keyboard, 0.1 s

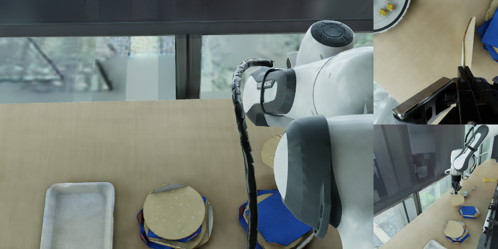R 231 1084 645, 0 100 0, -59 0 -81, 3. Camera 1211, 0 85 53, 100 0 0

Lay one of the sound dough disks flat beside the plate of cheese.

> x1
